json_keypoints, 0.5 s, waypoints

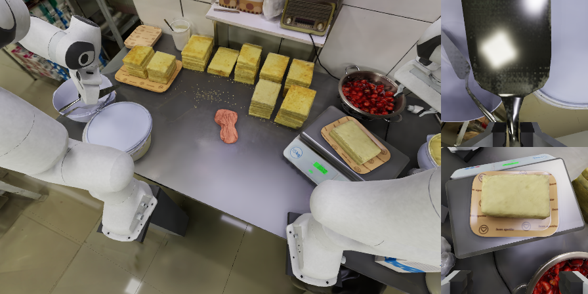R 419 -558 282, -9 11 -99, 78 62 0, 73. L 300 601 212, -43 38 -82, -67 -74 0, 11. Camera -124 -42 802, 46 10 -88, 19 -98 -2
{"right": {"points": [430.3, -571.1, 400.8, 382.8, -586.9, 282.2, 455.9, -528.9, 281.9]}, "left": {"points": [351.1, 555.2, 310.8, 289.4, 589.2, 212.4, 310.4, 612.5, 212.3]}}

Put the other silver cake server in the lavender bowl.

{"right": {"points": [430.5, -571.1, 400.8, 381.9, -587.9, 282.2, 457.1, -528.1, 281.9]}, "left": {"points": [383.5, 665.8, 288.5, 315.7, 708.9, 198.8, 328.4, 724.3, 198.8]}}
